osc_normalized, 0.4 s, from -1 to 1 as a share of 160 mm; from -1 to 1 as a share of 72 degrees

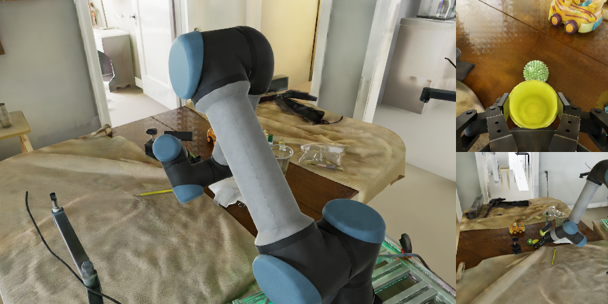R 645 119 33, 66 -40 -64, -52 -86 0, 55. Camera -331 437 652, 78 -39 -49, -45 -89 0

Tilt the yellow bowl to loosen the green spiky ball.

[0.008, -0.006, 0.109, 0.012, 0.025, 0.002, -0.79]
